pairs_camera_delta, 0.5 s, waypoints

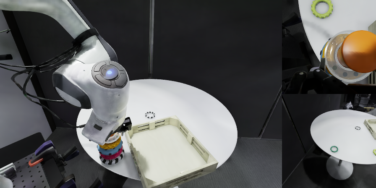R -116 161 559, -16 59 79, 93 -19 33, 82. Camera 536, 0 -87 -49

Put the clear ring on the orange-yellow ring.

position x=-2 y=+3 z=+1 rotation rx=-0.4 ry=+0.0 rz=-0.2 grip=-20
